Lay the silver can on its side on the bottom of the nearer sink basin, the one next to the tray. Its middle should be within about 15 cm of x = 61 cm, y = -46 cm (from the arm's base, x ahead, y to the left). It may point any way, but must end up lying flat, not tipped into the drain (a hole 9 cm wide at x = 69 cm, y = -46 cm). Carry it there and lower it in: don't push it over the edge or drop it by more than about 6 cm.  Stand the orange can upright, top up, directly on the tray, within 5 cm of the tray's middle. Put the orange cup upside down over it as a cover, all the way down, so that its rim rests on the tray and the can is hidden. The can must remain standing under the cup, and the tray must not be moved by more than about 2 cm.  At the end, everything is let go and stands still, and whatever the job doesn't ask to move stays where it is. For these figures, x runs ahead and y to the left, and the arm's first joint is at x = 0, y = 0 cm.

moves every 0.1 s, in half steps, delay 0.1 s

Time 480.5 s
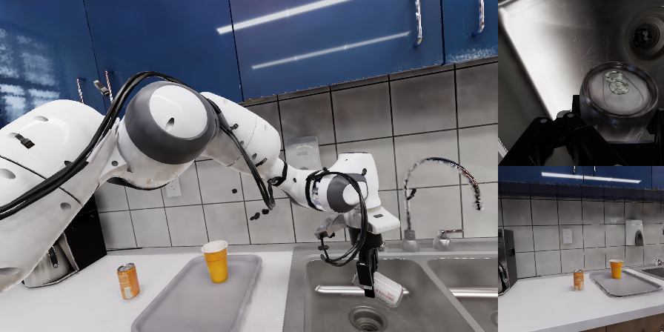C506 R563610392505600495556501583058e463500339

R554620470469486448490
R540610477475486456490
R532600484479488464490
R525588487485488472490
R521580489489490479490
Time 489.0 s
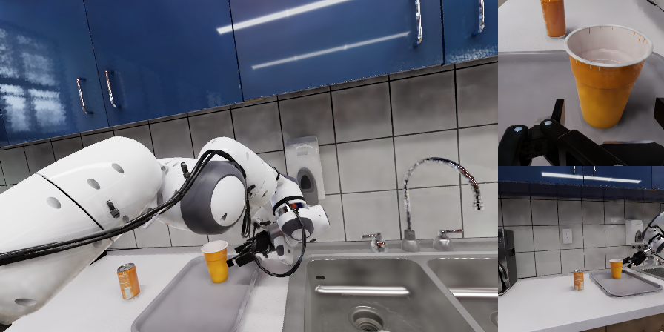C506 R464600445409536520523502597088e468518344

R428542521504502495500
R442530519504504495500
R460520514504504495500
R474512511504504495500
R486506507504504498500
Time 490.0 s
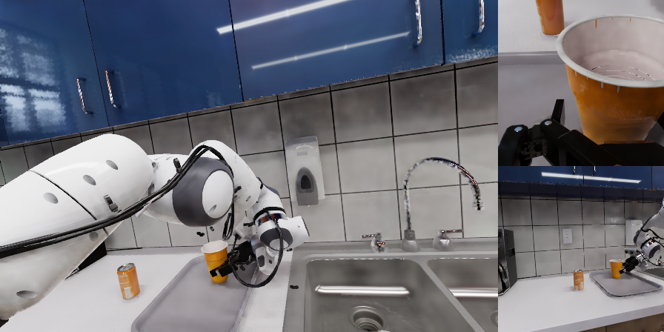C506 R451607448409537520523502597088e463516347

R499502507
R500500504
hold
hold
hold
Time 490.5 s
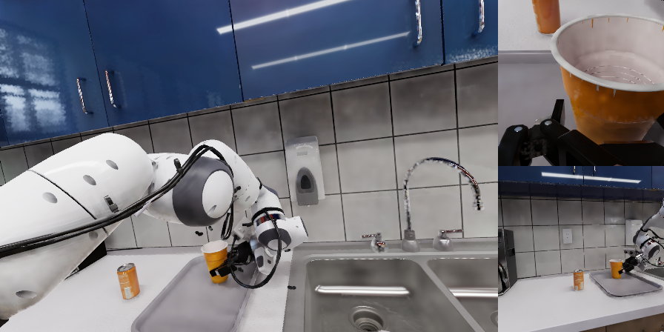C506 R451607450410537522524500597088e463516347

hold
hold
hold
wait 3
R499502498499500498460
R499502498499500498460
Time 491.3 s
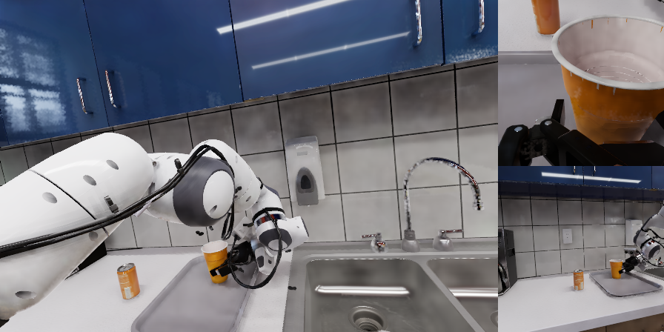C506 R451607450410537522524500597086e464516347

R499502498499500498460
R499500498499500498460
R499500498499500498460
R500500500499500498460
R500480500498500496460
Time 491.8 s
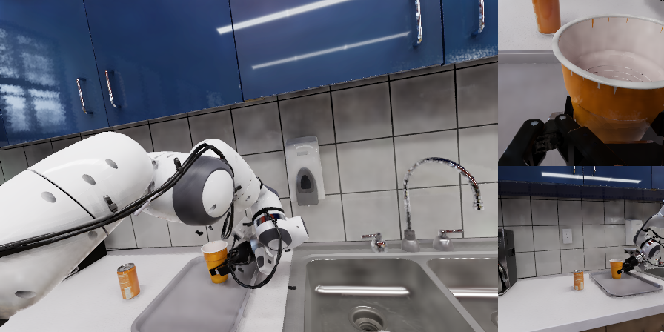C506 R451607449410537522524500597070e463515347

R501462502496500493490
R510434506492504475490
R517412511486510455490
R527428513479514437490
R533448512473516422490
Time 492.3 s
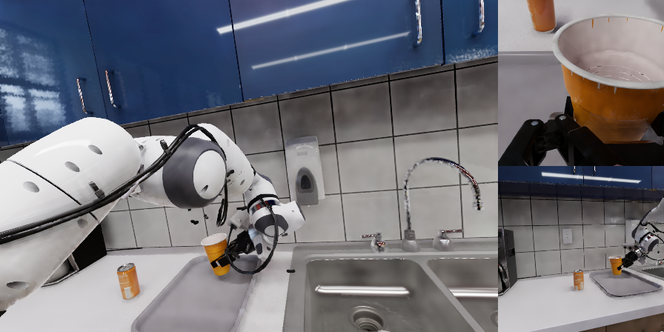C506 R454600451416549523526499597070e460507345

R537478510469518417490
R539502509468518415490
R539516509468520420490
R541522510468520424490
R540522513469518431490
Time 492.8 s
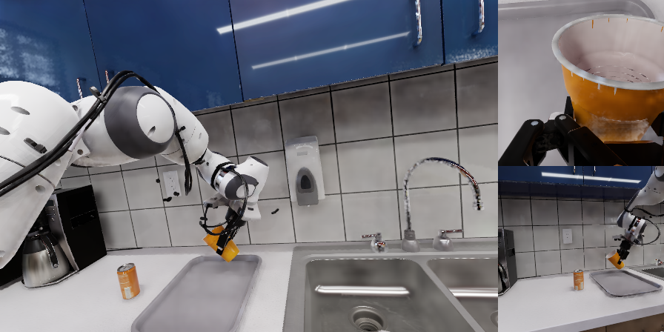C506 R461595455456588517534499594070e442490345

R541520515470518437490
R540522517472518442490
R541524524474516446490
R537540528477514451490
R533554530476514454490
